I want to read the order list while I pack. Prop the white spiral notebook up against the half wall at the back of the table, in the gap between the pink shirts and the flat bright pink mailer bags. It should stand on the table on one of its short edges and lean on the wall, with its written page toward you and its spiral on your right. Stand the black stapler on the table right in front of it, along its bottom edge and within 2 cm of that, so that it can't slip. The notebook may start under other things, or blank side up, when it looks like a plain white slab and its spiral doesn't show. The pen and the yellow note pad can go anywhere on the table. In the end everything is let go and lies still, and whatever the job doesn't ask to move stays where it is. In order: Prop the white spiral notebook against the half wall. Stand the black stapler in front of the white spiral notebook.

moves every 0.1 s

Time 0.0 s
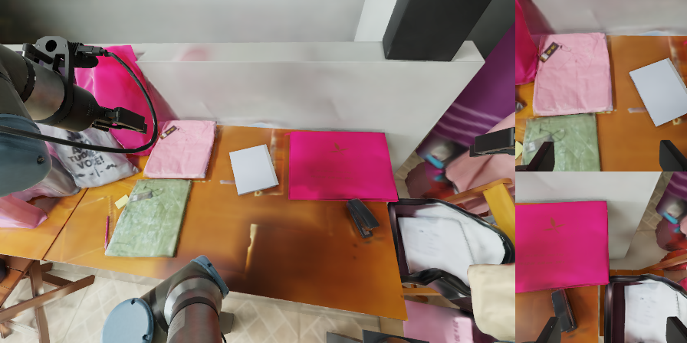C557 R603590314508589546599499485087 L422586339505587548599502487088

L514513507497498500500
L527526514494496499500
L544542522490493499500
L548547524488492499500
L554551526487491499500
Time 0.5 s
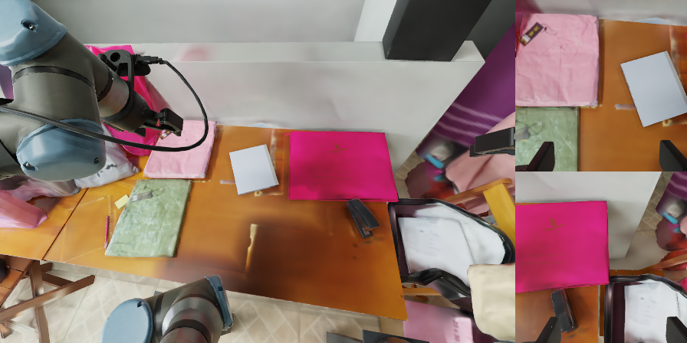C557 R603590314508589546599499485087 L435598346502592539600500494088

L553551526487491499500
L553550526488491499500
L553550527488491499500
L553550527488492499500
L554550527487492499500
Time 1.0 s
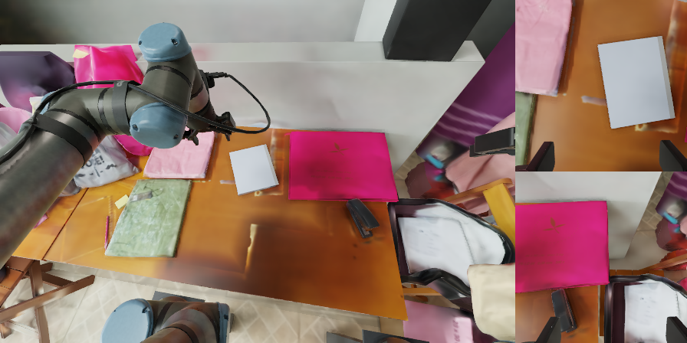C557 R603590314508589546599499485087 L459622358500598520600498509088

L553549526488492500500
L553550526488491500500
L547545523489492500500
L542539521490493499500
L525522512494496499500
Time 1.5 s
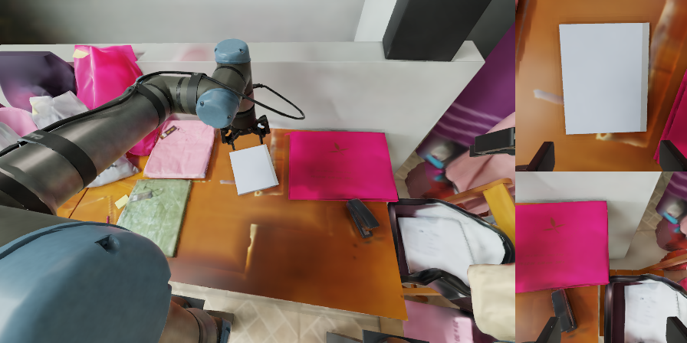C557 R603590314508589546599499485087 L481643369499600502598500521088

L511509505
hold
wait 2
L497509514500500500493
L494519529500500500493
L489534549500500500493
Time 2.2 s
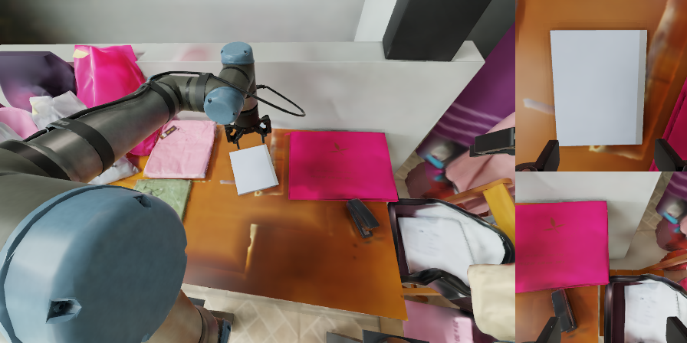C557 R603590314508589546599499485087 L483648374500600500597500523081

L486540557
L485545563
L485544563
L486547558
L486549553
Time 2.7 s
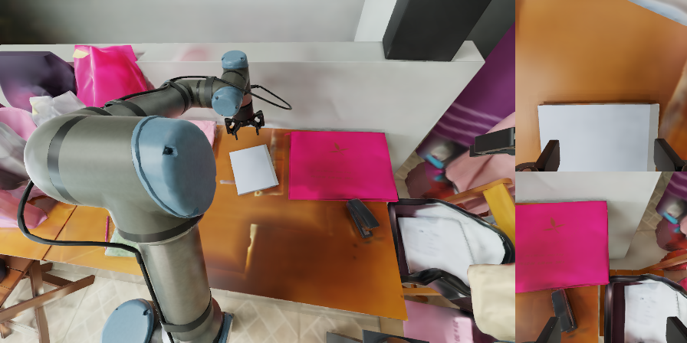C557 R603590314508589546599499485087 L476669404500600500597500523080

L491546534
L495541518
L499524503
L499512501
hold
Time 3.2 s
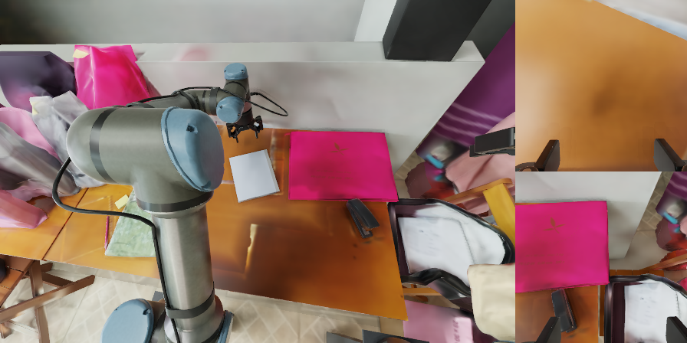C557 R603590314508589546599499485087 L475681410500600500597500523080

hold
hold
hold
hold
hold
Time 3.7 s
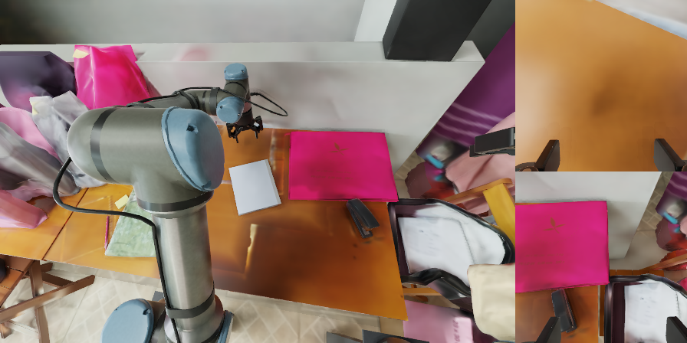C557 R603590314508589546599499485087 L475682410500600500597500523080

hold
hold
L500490498
L500479496
L501473476
L502476457
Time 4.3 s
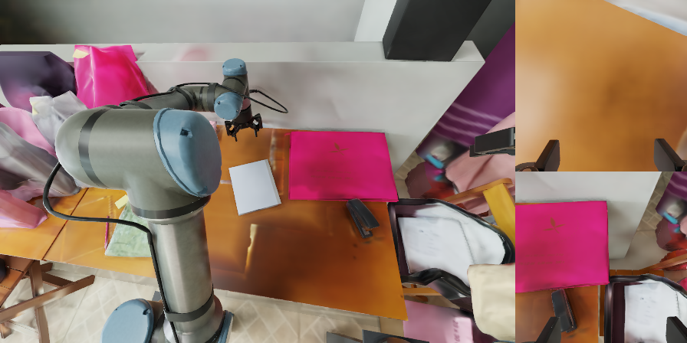C557 R603590314508589546599499485087 L475676406500600499597500523080

L502493444
L502506446
L502520465
L502524482
L502517497
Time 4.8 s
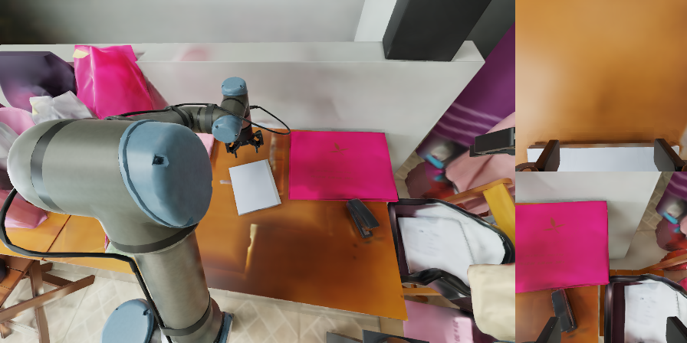C557 R603590314508589546599499485087 L475680389500600500597500523080

L501508497
hold
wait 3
L499508501
L498516502500498500500
L498523502
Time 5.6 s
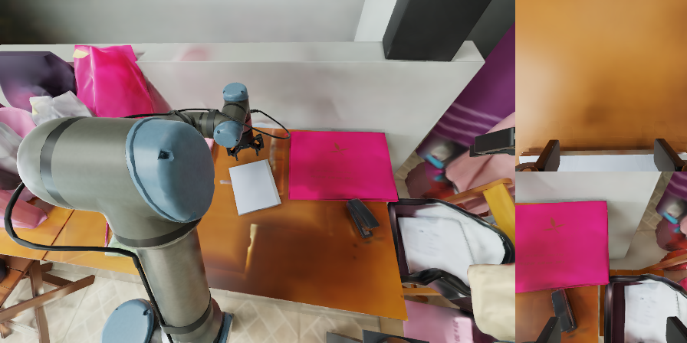C557 R603590314508589546599499485087 L475684389500600500597500523080

L498523501
L499519500
L499515500
L500508495
L501504491
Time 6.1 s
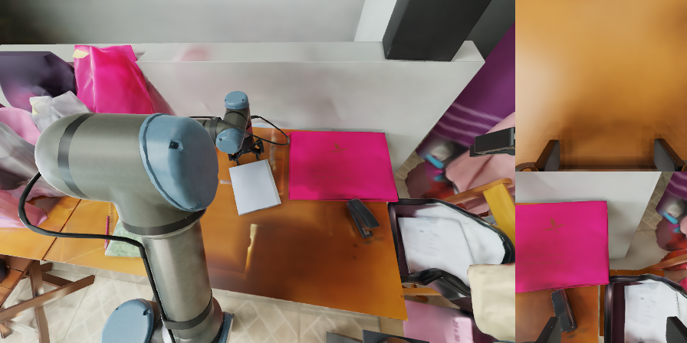C557 R603590314508589546599499485087 L475692388500600500597500525080

L502501482
L504500477
L505500469500501500500
L505499467
L505499466501502500500
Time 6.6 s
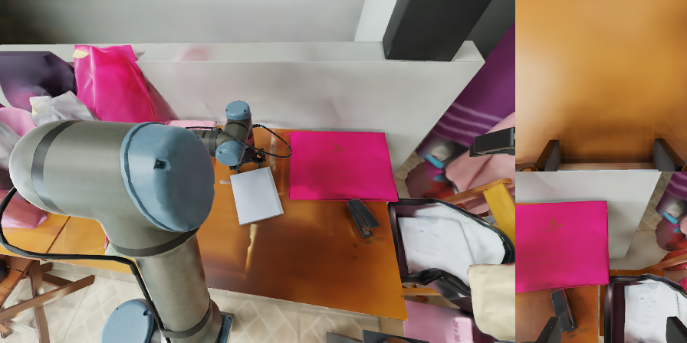C557 R603590314508589546599499485087 L476692377500600499597500524080

L505499466
L505500466
L505500466500501500500
L505500465
L505499465500502500500
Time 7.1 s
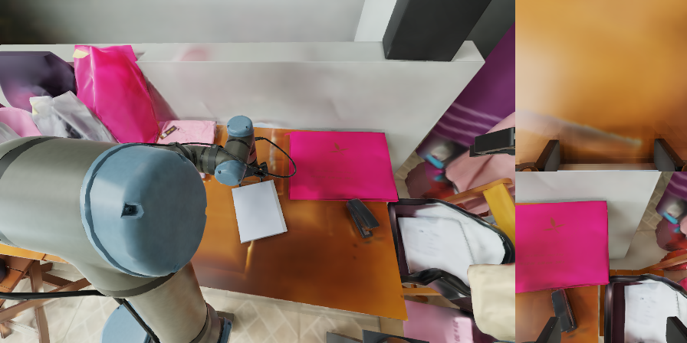C557 R603590314508589546599499485087 L479692360500600500598500522080

L504499465
L504500466
L504500466500501500500
L505500466500502500500
L505499465
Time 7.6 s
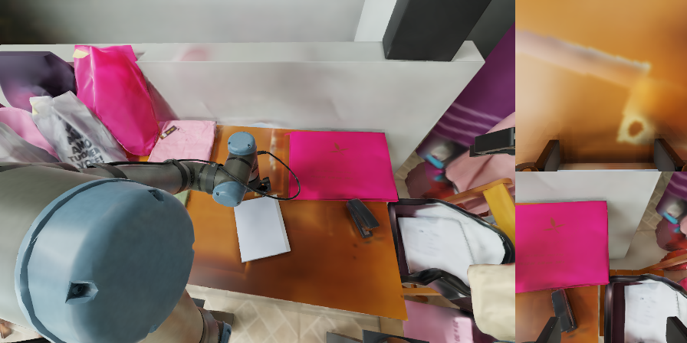C557 R603590314508589546599499485087 L481692344500600500598500519080

L505499465500502500500
L504500465
L504500466500502500500
L504500466
L504499466500502500500
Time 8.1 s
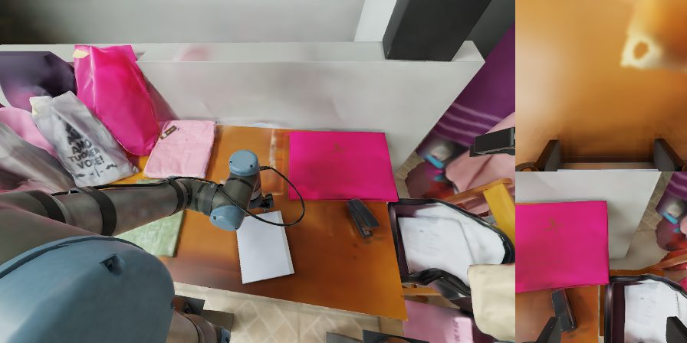C557 R603590314508589546599499485087 L483692328500600500599500517080

L504500465
L504500465500502500500
L503500465500502499500
L503500466
L503500471500502500500
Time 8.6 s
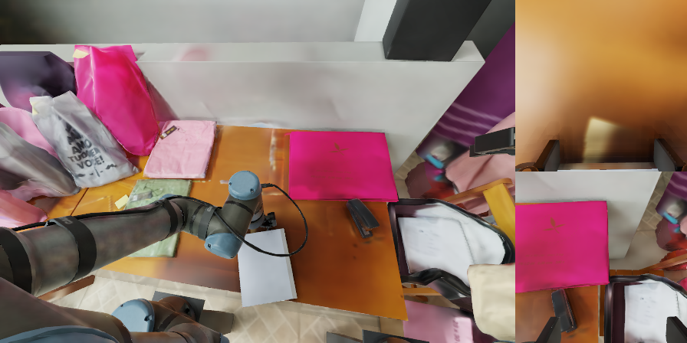C557 R603590314508589546599499485087 L484692314500600500599500514080

L503500476
L501500487
L500500494
hold
hold
L499488502
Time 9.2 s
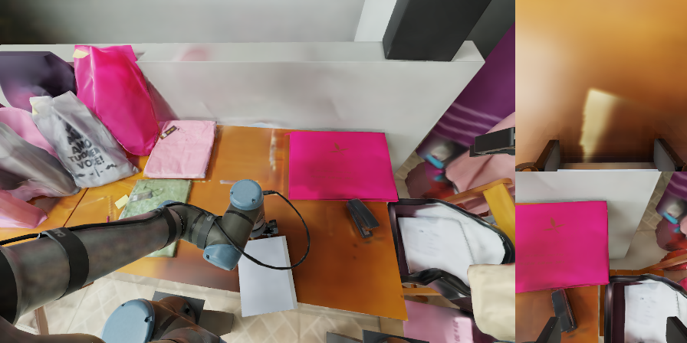C557 R603590314508589546599499485087 L485691308500600500599500513080

L499475503
L503463492501507504480
L507460479501514508480
L511477454502527516480
L512495440503534520495
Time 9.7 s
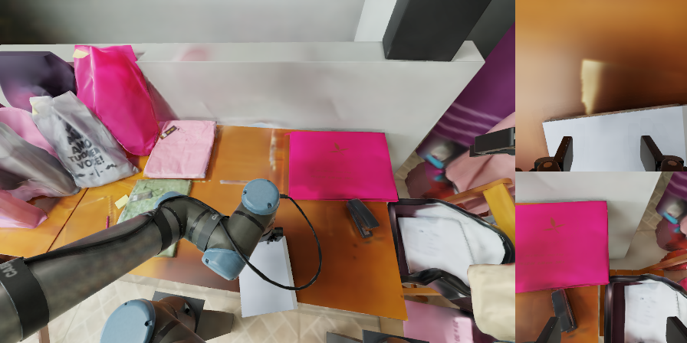C557 R603590314508589546599499485087 L487679298487599503599513492060

L510506429507542525500
L506502430510544525500
L502495435514547524500
L501491439516548522500
L502485445519549519500
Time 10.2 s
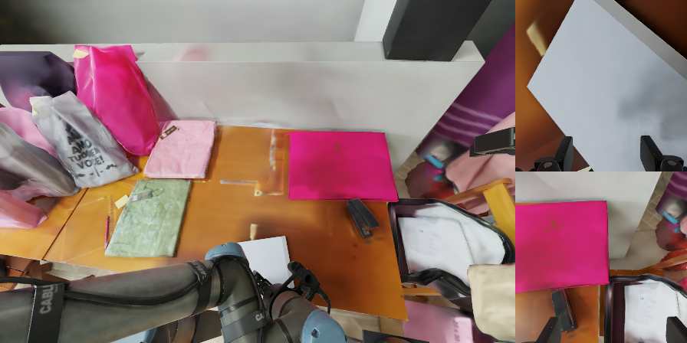C557 R603590314508589546599499485087 L490678270466587535565549442060

L505483447521549516500
L506484452521545512500
L507488456520543509500
L505505472512525505500
L503520486505511502500
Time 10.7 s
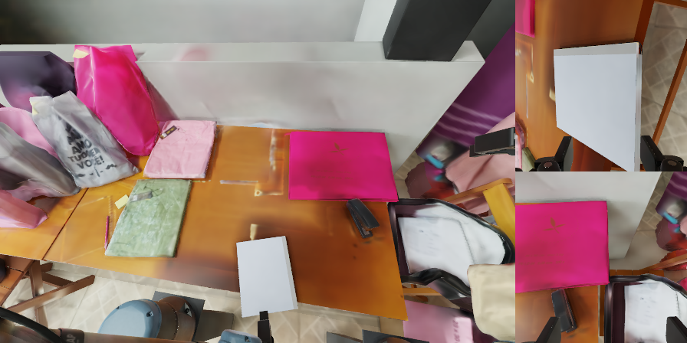C557 R603590314508589546599499485087 L493674249490564576508577436060

L500520498
L499509499
hold
hold
hold
R493518502497498500487 L504508506
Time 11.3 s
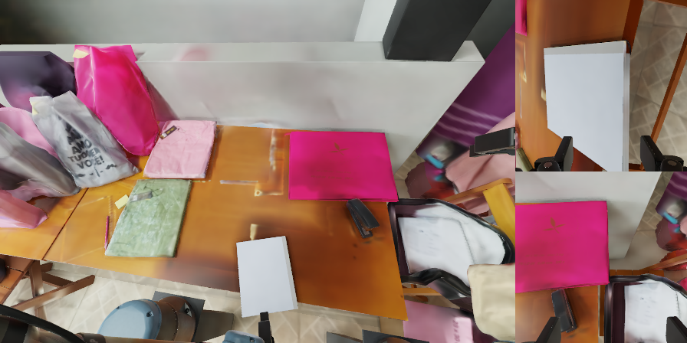C557 R603590314508589546599499485087 L492677248490564576508577436060

R486536503493495500487 L508516513500501500500
R477558505489492500487 L508522519
R474566506488491500500 L505521520
R472572507487490500500 L501519521
R472572507487490500500 L499518521
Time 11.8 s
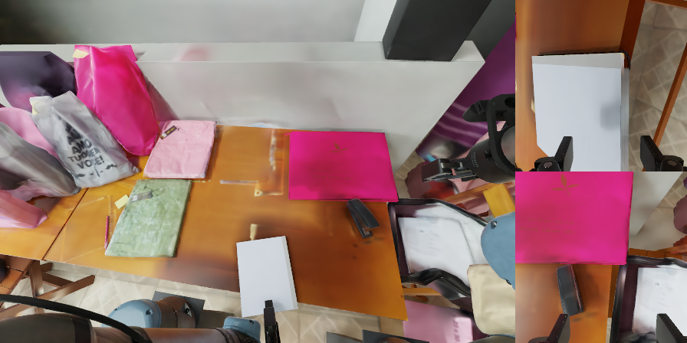C557 R593617317503595530600497498074 L495686256491564576508576436060

R472572507487490500500 L497517520
R471572506487490500500 L497516519
R472572506487490500500 L498504510500501501460
R472572506487490500500 L500493502500501501460
R473572506487491500500 L501485495500500500460
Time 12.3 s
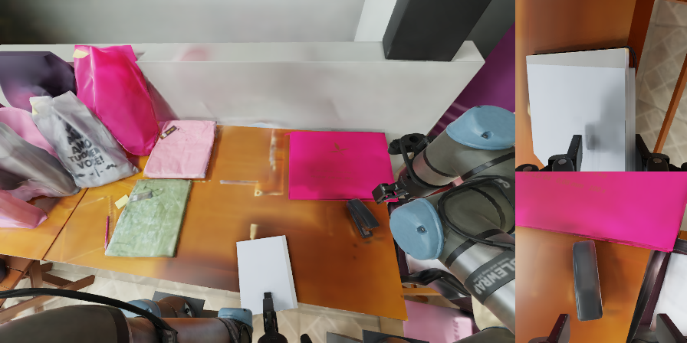C557 R580650320500599510599498514074 L494689261491564576507577436039

R472571506487490500500 L502485494500500499460
R481559504491493500500 L501482496500500500467
R489546502495496500500 L501479499500500500469
R498523500 L500471505500500500470
R499510500 L500466509500500499472
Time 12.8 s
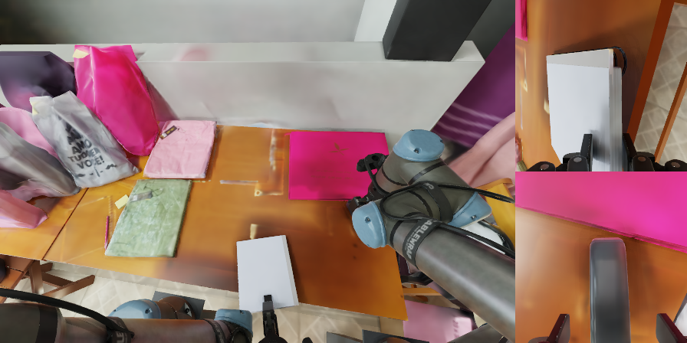C557 R574671321500600500598500521074 L494681260491564576507577436027

L499458516500500500473
L499454521500499500476
L497452527500500500478
L497453530500500500481
L497460528500500500484
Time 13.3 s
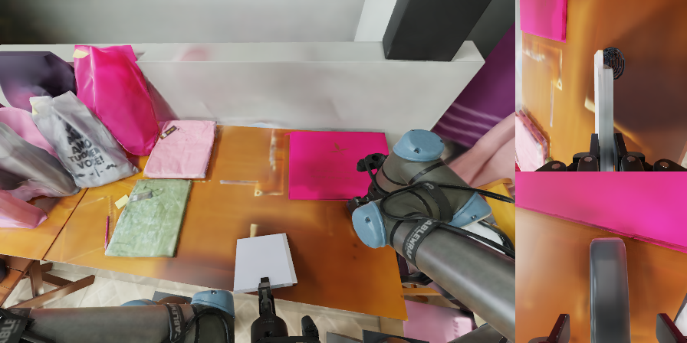C557 R574671321500600500598500521074 L493659271491565576507576436014

L498465524500500500486
L499480513501500500486
L500490506501500500486
hold
hold
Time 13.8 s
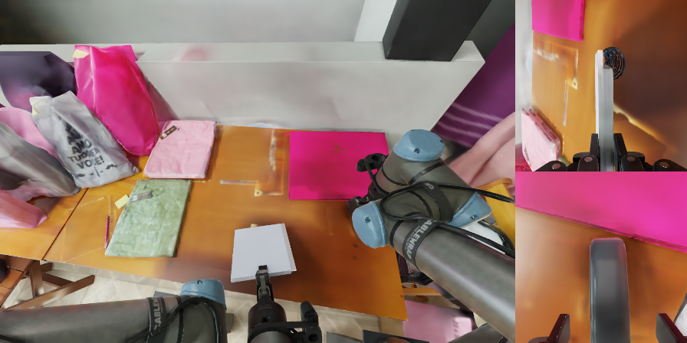C557 R574671321500600500598500521074 L493652276491564576507577436014

hold
R498509503500499500500 L502493516491500499490
R496518507500497500500 L503486530482500498490
R496526506 L505477550470501496490
R498526503 L506472559464501496490
R500521500 L506469567460502496490
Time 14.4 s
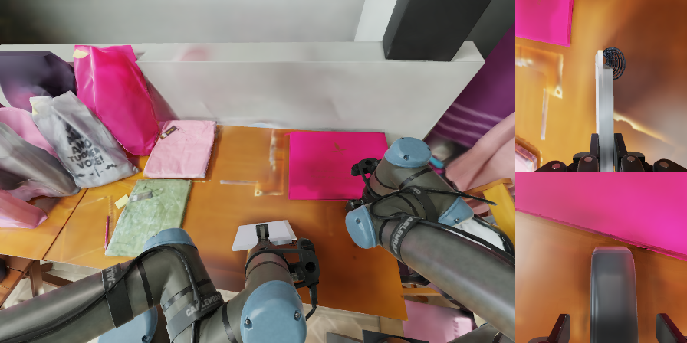C557 R573680323500600500597500524074 L494644294495588546509547412014

R500514500 L505469567459502496490
R500506500500500500460 L502474568463502496490
R500502500500500500460 L500478570467502496490
R500500500500500500460 L496487572481503498490
R500500500500500500460 L493491575492504499490
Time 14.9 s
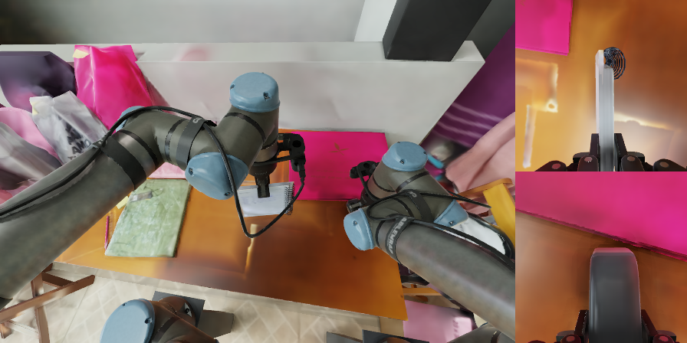C557 R573682323500600500597500524040 L494633326500600500506500400014

R500500500500500500460 L489498575500505500490
R500500500500500500463 L488499576500505500490
R500500500500500500463 L487501575500506500490
R500500500500500500463 L487500575500505500490
L485501575500506500490
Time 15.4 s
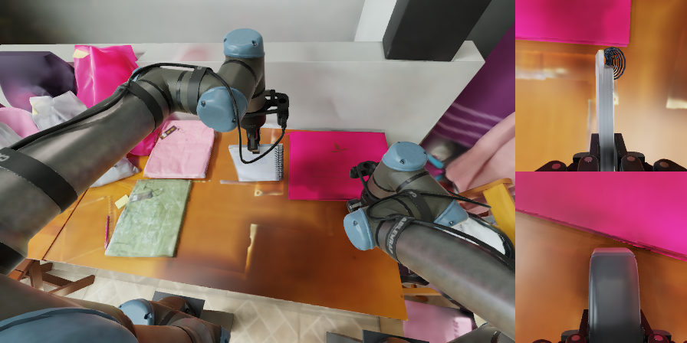C557 R573682323500600500597500524037 L489633360500600500498500400014

L485502575500505500490
L484503575500506500490
L484504575500505500490
L483504574500506500490
L483505574499505500490
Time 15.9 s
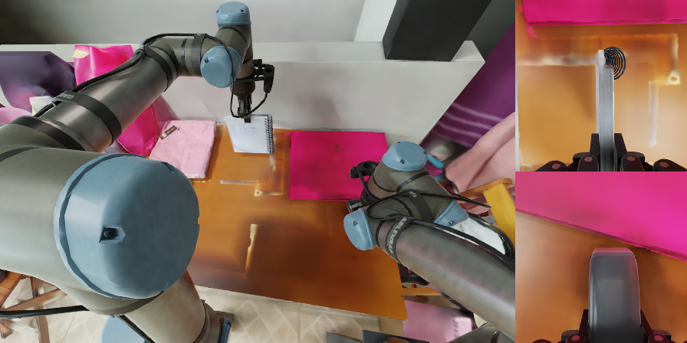C557 R573682323500600500597500524037 L482634391500600501490501401014

L486508565499504500490
L491511557500503500490
L498516541
L501518533
L502517517
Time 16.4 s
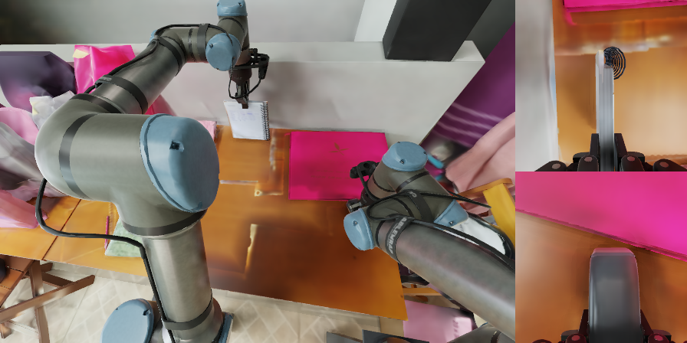C557 R573682323500600500597500524037 L478639415500600500485500401014

L501514508
L500508501499500500534
L500505500499500500534
L500502500499500500534
L500502500500500500524
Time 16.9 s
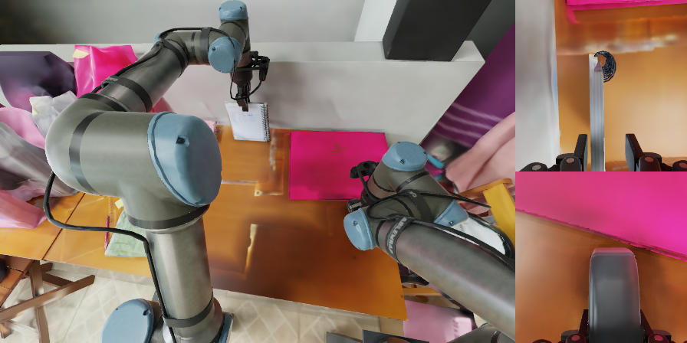C557 R573682323500600500597500524037 L479642417500600500485500401042

L500502500500500500512
hold
hold
hold
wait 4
L500502503507500499500
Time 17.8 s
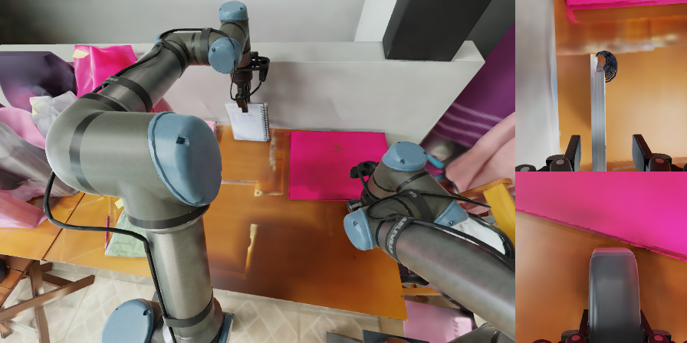C557 R573682323500600500597500524037 L479643417500600501485501401047

L500504505515500497500
L501504507521500496500
L501501508522500496500
L502501513521500497500
L502501516520500497500
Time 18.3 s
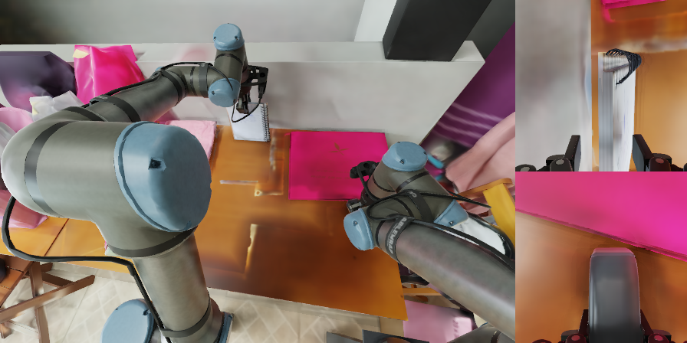C557 R573682323500600500597500524037 L479645421505595531486531406047

R500486500 L503501519519500497500
R500471500 L503501518518500497500
R486458512501496500490 L503499518517500497500
R473457523501491500490 L503500517516500498500
R455472539501484500490 L502494511510500499500
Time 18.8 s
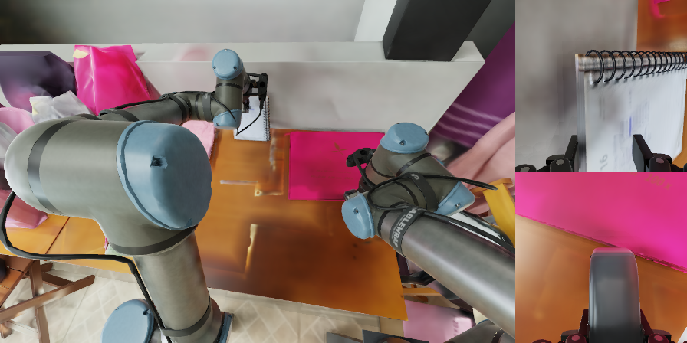C557 R567669328500600500595500531037 L480646429508583555487556418047

R447488546500480500490 L501487504504500499500
R440501551500478500490 L501481500
R440501551500478500490 L501478500
R441501550500478500490 L499477497
R441500550500478500490 L498475493
